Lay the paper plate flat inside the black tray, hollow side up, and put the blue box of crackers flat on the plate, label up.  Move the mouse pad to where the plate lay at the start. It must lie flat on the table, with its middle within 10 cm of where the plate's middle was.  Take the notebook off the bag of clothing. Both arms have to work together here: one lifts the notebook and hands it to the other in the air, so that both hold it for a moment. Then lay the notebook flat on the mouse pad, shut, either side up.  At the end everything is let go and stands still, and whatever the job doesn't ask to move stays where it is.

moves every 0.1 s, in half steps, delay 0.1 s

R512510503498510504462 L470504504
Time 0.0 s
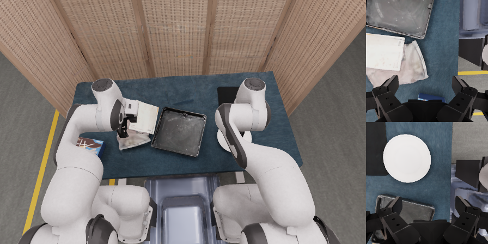C563 R557730360500600499503499400085e559645242 L432728361501600502499502400085e432645241

R522520507494520506462 L441508506
R531528510491528509465 L413512511
R535538514489534511475 L395516514500498500500
R535540518487536513485 L391518515
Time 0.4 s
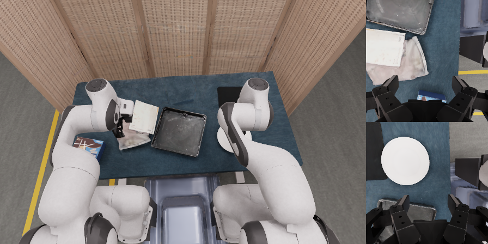C563 R561732360497600497493497400052e558644244 L423728362501600503501503400085e432644242

R535542520487536513495 L393520517
R535540522487536513500 L395520520
R535538522487536513500 L394520522496502504500
R533536524487536513500 L392520521
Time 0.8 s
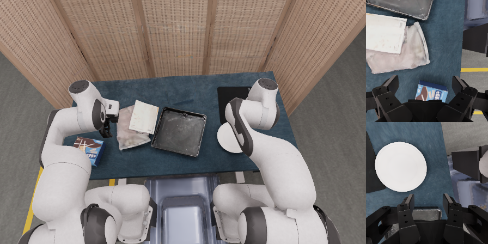C563 R566737361491599493479491403047e558641250 L410730363502600503502503400085e432643245

R533536524487536513500 L392520521
R535538524487536513500 L390520521496502502500
R535538524487536513500 L390522521
R537538524487536513500 L388522521496500502500
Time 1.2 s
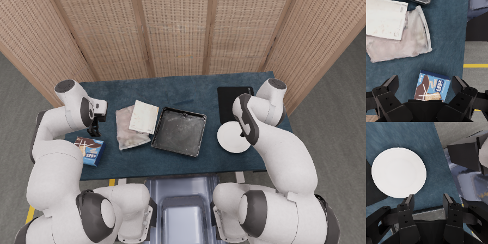C563 R572742363483598490462484409047e558639259 L394732365501600503503503400085e431640253

R537538524487536513500 L388522521
R537538524487536513500 L389522519496502504500
R537540524487536513500 L389522519494502504500
R537540524487538511500 L389522519494502504500
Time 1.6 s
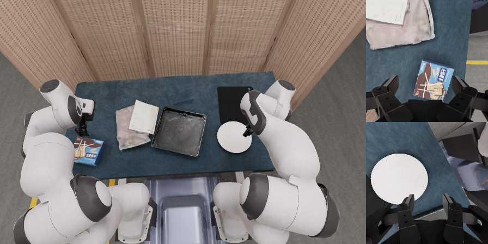C563 R577746365475596488449477417047e560637267 L380734367501600503505503400085e428638261

R537540524487538511500 L387522519494502504500
R537540524487536511500 L387522519
R539540524487536513500 L387522519
R539540524487536513500 L386524521496500502500
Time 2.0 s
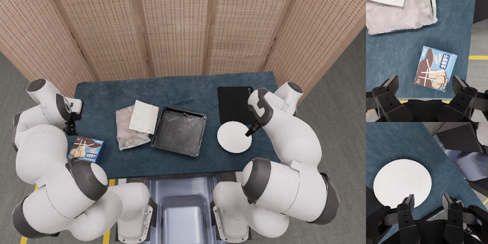C563 R582751366468594488437470429047e562636275 L364736368500600501505501400085e425637270

R541540525487536511500 L388524521
R541540525487536511500 L392524523
R541540525487536511500 L392524525
R544546527487540513500 L421520521
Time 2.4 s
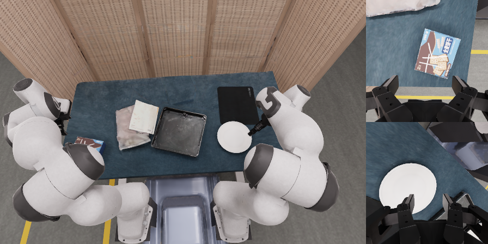C563 R587756368461591490428462442047e565636283 L350737369499600501506501400085e422637280

R550550527485546515500 L449518519
R556556530483548517500 L475514516
R560558530481550517500 L489510513
R560560530481550517500 L493508510
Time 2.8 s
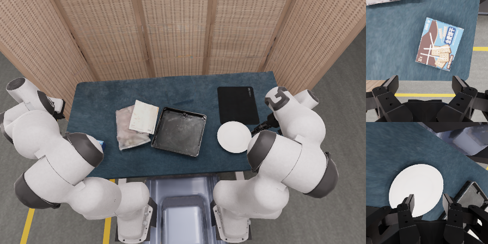C563 R593761370453588494421455459047e568638292 L344739370499600499506499400085e420637286

R560560530481550519500 L495506510
R558558530481550519500 L496506506
R556556528479550521500 L494506504
R551564525481548521500 L494504502
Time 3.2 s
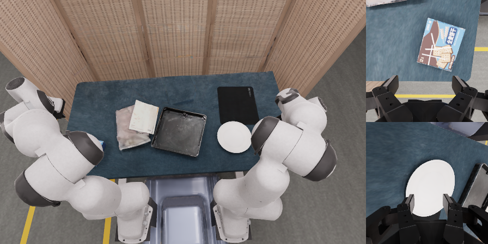C563 R603770374446584502417446487047e573642304 L344739372500600500505500400085e420637287

R543568525483542521500 L496502500
R531560520485532517500
R517556517489520513500
R503548514491512509500
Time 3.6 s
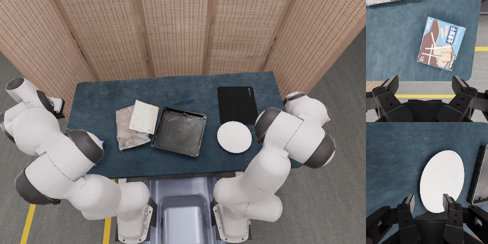C563 R609778376442581507419441504047e578646313 L343740372500600500505500400085e420638288

R497542514494508508500
R495536512496504506500
R495532512498504506500
R495530514
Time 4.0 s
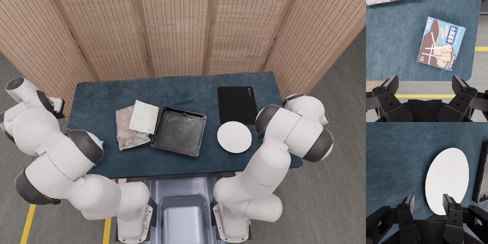C563 R609784376440580507421440509047e580649318 L343740372500600500505500400085e420638288

R495528512
R497528512
R499530512
R501526510
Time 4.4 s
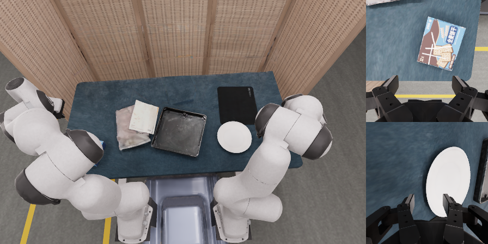C563 R607786376439579506422439510047e580650320 L343740372500600500505500400085e420638288

R501522510
R503518510
R503514510
R503512510
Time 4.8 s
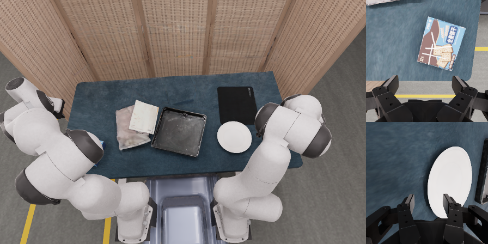C563 R607788376439579506422438510047e581651321 L343740372500600500505500400085e420638288

R503510508
R502508504
R502504502
hold
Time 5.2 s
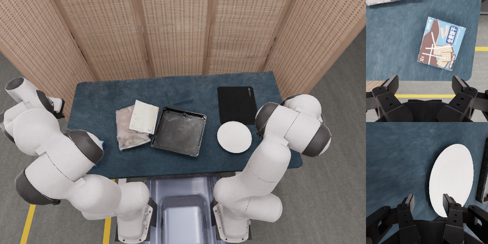C563 R608789378439579507422438510047e581652322 L343739372500600500505500400085e420637288

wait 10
R482514499
R468530498
R458544497
R456552493
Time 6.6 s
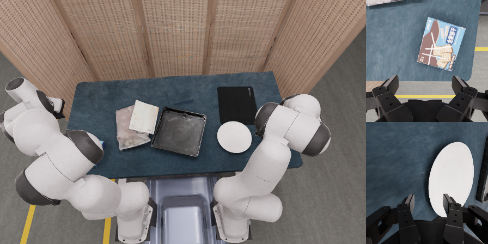C563 R606790378438578508422438510047e581653323 L343739372500600500505500400085e420637288

R464550494
R472544494
R474536496
R474530498
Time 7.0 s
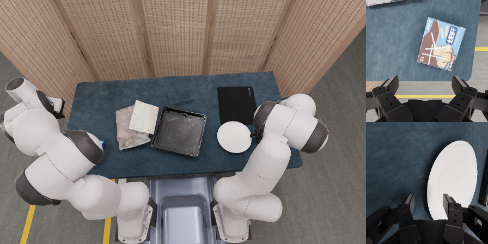C563 R600796378438578508423437510047e581654325 L343739372500600500505500400085e420637288

R468522498
R460518500
R450516499
R442514498
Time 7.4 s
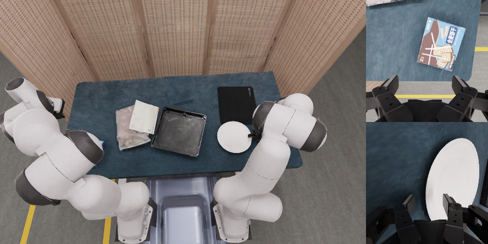C563 R598798379438578508423437510047e581655326 L343739372500600500505500400085e420637288

R440510496
R442506496
R458502493
R472500492
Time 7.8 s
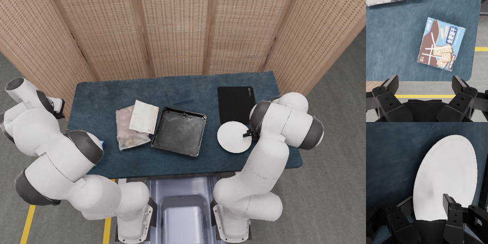C563 R590800380438578507423437509047e579654327 L343739372500600500505500400085e420637288

R489496489500502506460
R499494490501502516460
R505494488502500526460
R509494489502500532466
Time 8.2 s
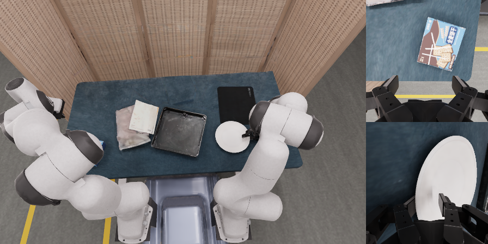C563 R589799380435575508425434509024e580655327 L343739372500600500505500400085e420637288

R518500495504500534476
R520504499504500536487
R522508501502498534491
R524514501502498532493
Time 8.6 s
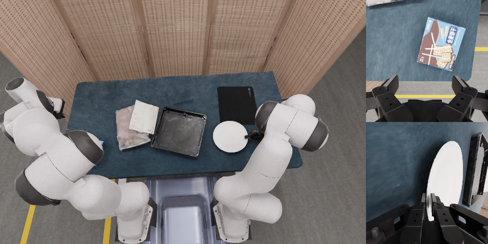C563 R590796378422562511438422508007e585658328 L343739372500600500505500400085e420637288

R520518503501498522494
R514518503499498514494
R506492502500496508494
R502464504
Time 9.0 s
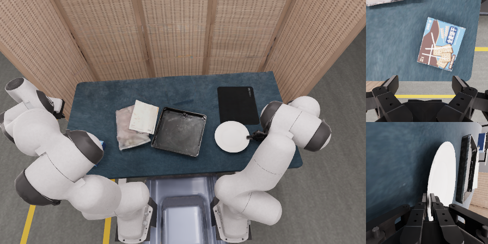C563 R592797378417555511446416507006e590662330 L343739372500600500505500400085e420637288

R494428504
R488396499
R480370495
R473358486494498500495
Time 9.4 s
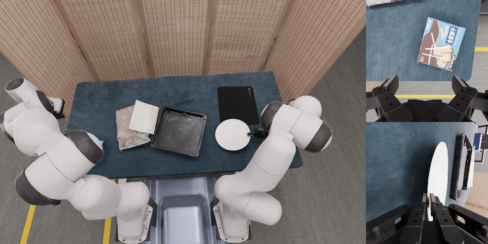C563 R593789381417554512446416505005e589659328 L343739372500600500505500400085e420637288

R473392478494498500495
R476432472492498500495
R480468469492496500495
R484490469490496501495
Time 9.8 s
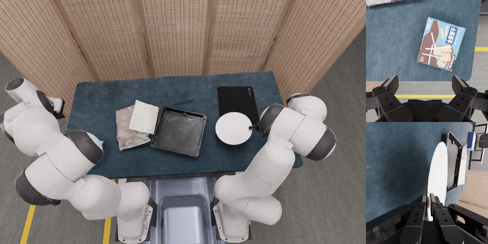C563 R591774383417554514446416504005e584651319 L343739372500600500505500400085e420637288

R488498471490496501495
R491498475490496501495
R493496482494496502495
R495494490
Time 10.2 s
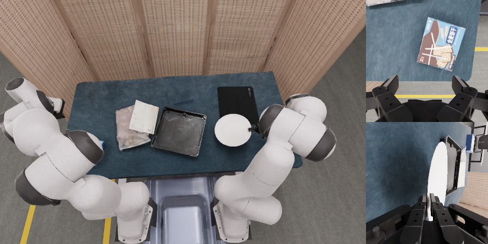C563 R590775380417554511446416506005e583651319 L343739372500600500505500400085e420637288

R498492496
R498494498
R500496500
hold
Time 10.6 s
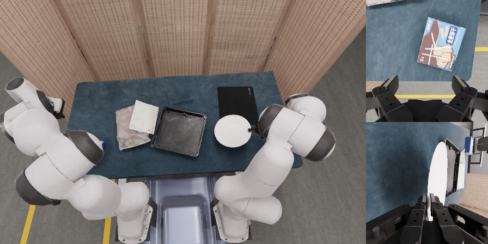C563 R589774379417554510446416507005e583650319 L343739372500600500505500400085e420637288

hold
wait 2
R470500504
R441500506
R415500511
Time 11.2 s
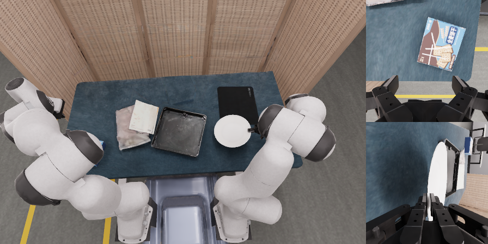C563 R587774378416554509447416506005e582650318 L343739372500600500505500400085e420637288

R425502515
R423504521502506496495
R420504523502508496495
R412504523502508496495
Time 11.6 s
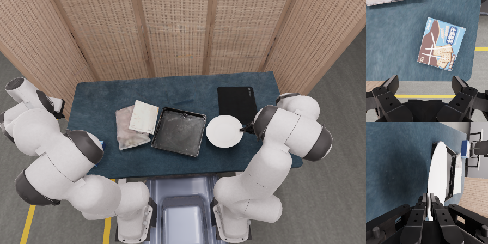C563 R574773379415553507448415506005e578648317 L343739372500600500505500400085e420637288

R431504520502508496495
R429504518502508494495
R425506519502508494495
R415506521502508496495
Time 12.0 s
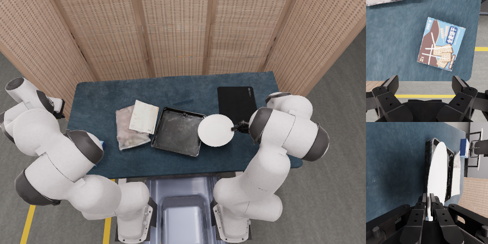C563 R563773381415553507447415506005e573646315 L343739372500600500505500400085e420637288

R431506518502506496495
R429506518502506496495
R427506520502508494495
R416506523502508494495
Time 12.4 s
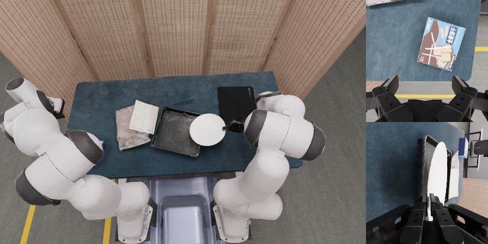C563 R552773382415553507448415506005e570644314 L343739372500600500505500400085e420637288

R433506518502508496495
R429506518502506496495
R427508520502508496495
R419510521502508496495
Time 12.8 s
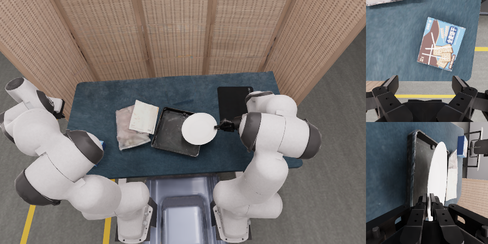C563 R539773384415553507448415506005e566643313 L343739372500600500505500400085e420637288

R435510518502506494495
R433520516500506494495
R431528518500508494495
R443530519502508496495
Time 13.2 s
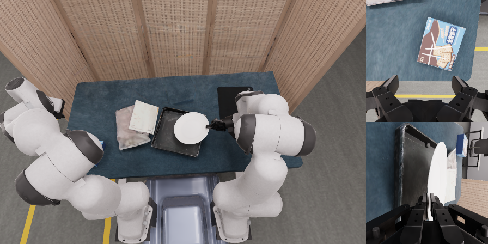C563 R529774385415553507447415506005e563643313 L343739372500600500505500400085e420637288

R441540516500506496495
R447548517500506496495
R455552519502506496495
R459556519
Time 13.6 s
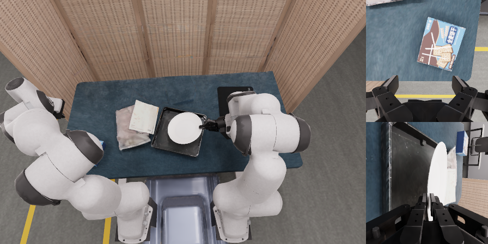C563 R519777385416553508447415507005e560644315 L343739372500600500505500400085e420637288

R467554520
R473550522
R476546525
R480542527
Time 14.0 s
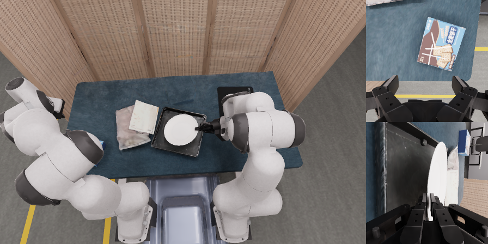C563 R514781385416553508447415507005e559645318 L343739372500600500505500400085e420637288

R486534525
R492536526
R497538524
R497540524
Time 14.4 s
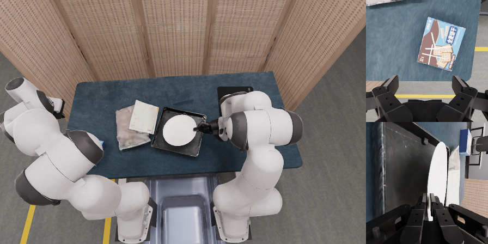C563 R513783385416553508447415507005e558647320 L343739372500600500505500400085e420637288

R497542522
R497538522
R497532522
R497528522
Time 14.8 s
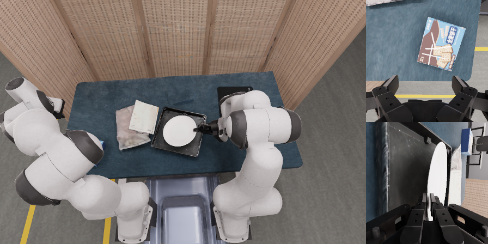C563 R513785385416553508447415507005e559648322 L343739372500600500505500400085e420637288

R497524522
R497522522
R497522522
R497520518
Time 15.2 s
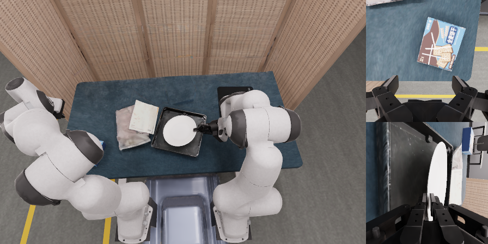C563 R513786386416554509447416507005e559648323 L343739372500600500505500400085e420637288

R499516512
R500510506
R502504504
hold
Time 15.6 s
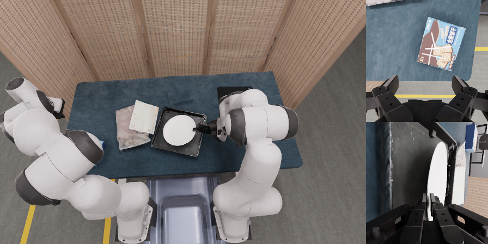C563 R512789388417555510446416507005e558650325 L343739372500600500505500400085e420637288

R502494500
R502494498
R502494498
R502494498
R502494498
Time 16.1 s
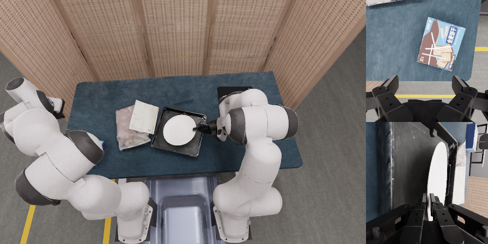C563 R512789388417555511446416507005e558650326 L343739372500600500505500400085e420637288

R500494496
R500494496
R500494496
R502504496499498490516 L495526486502488494500
R506512494495498478516 L488550469503478488500
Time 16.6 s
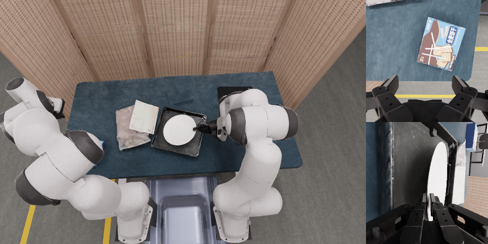C563 R512789389417555511445416507006e558650325 L343740371500600500506500400085e419638288

R506518494494498470516 L484566461505472484500
R511514489494498470506 L481578457507468482500
R517510485494498474500 L481584457509466481500
R523506483493498478500 L482578461509468481500
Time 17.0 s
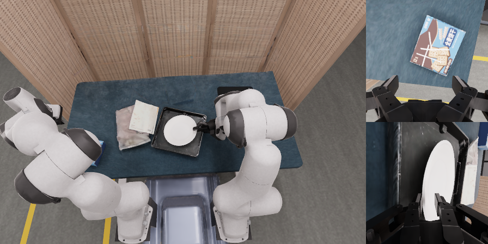C563 R514791389424564511436423507021e557649324 L341748365505600501519500402085e418638290

R531492482493498484500 L483580459509468481500
R537478482493498486500 L480580461509470481500
R539468484495498490500 L478576463509472483500
R533444484495500488500 L478578463509474483500
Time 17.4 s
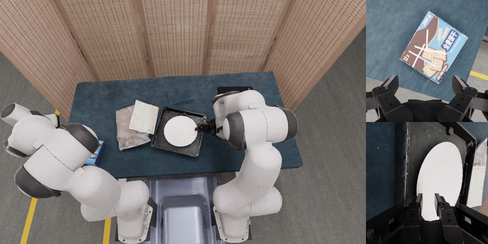C563 R518790389430570510430429507021e556647320 L339761357514599506538500408085e415640295

R527422484495500486500 L476578462509474483500
R521406483493500482500 L476578462511474483500
R513422483495500486500 L480558475509482489500
R489434479501492486540 L481564477506488492500
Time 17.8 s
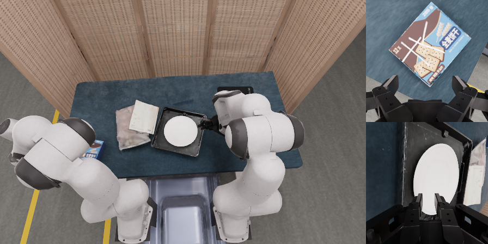C563 R521779389434574509426433508021e556642310 L336772351521597511551498414085e411642301

R466446474505484486540 L481572479506494494500
R456458473505478486540 L483576481508496495500
R435474474507472488540 L487558487506498496500
R421490475511468491540 L490538495506500498500
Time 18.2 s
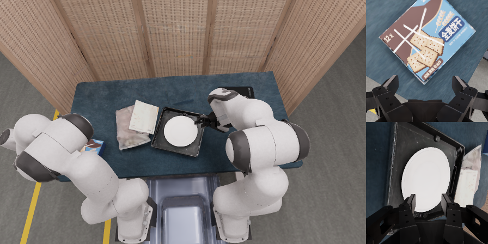C563 R515770388436577506423436497053e555639302 L334781346522597512555498417085e408645306

R431502478508470493533 L494518508508502498500
R427510481512466493523 L495506516508502498500
R423512487514464495514 L495502516510502499500
R434512494514468495500 L495502514508502498500
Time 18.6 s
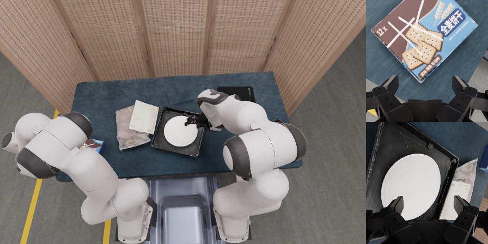C563 R505769384437577502423438484083e552639300 L334783345523597512555497417085e406646308

R426514497514466497500 L495502510506502498500
R418518499514464497500 L494502508
R428520502512468497500 L496502506
R420522501514466497500 L498502504
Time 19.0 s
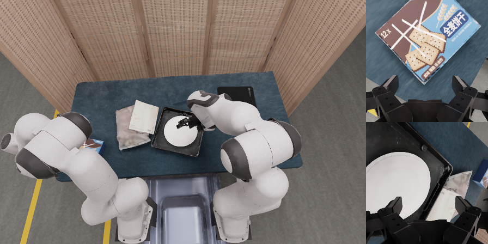C563 R492769382437578497428441464085e550639301 L333783347523596515555500416085e406647308

R416522501514462497500
R426522503512466497500
R420522503514464495500
R416522503516462495500 L504498498
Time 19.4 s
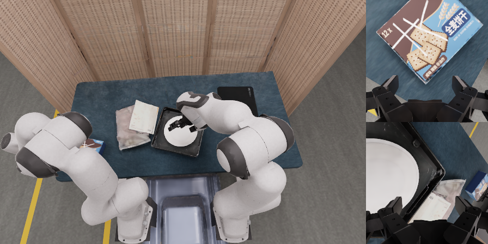C563 R482769380438578493434443450085e547640304 L333783347523596515555500416085e405647309

R426522503514468497500 L504498498
R420522503514466497500 L502498498
R416524503514462497500
R426524503514466495500
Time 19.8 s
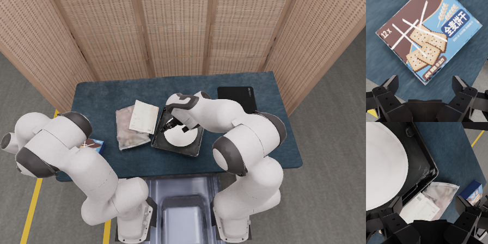C563 R469769379440579489445449434085e544642307 L333783347523596514555499416085e405647309

R418524505514466497500
R412524503516464497500
R424524503514468497500
R418524505514466497500
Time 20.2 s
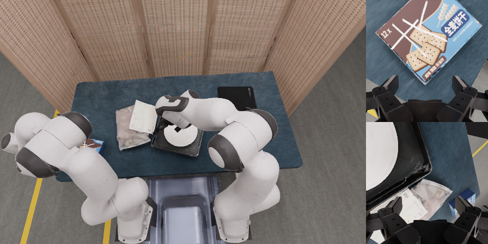C563 R459770378442580485455454424085e541644311 L333783347523596515555499416085e405647309

R412524505516462497500
R421524507514466497500
R414524505516466497500
R410526504516464497500
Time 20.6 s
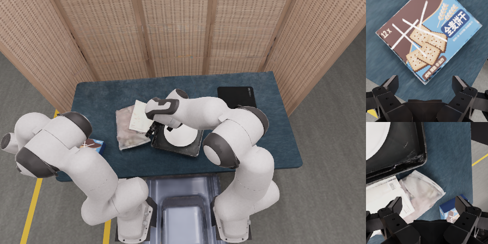C563 R446770376446582482470461413085e536647315 L333783347523596515555499416085e405647309

R420524505514468497500
R414524505516466497500
R410526504518464497500
R419526507516468499500
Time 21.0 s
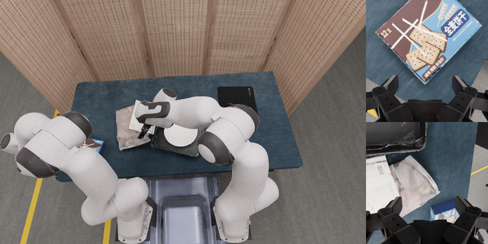C563 R436770375449584479483467407085e532650318 L333783347523596515555499416085e405647309

R412526505516466499500
R407526506516462497500
R417526507514468497500
R412526505514466497500
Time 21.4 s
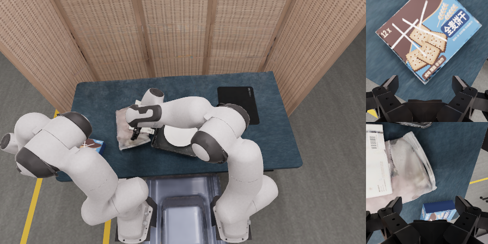C563 R425771374453586479499476403085e527654321 L333783347523596515555499416085e405647309

R410526502514462497500
R422526503512466497500
R416526503512464495500
R414528505514462495500
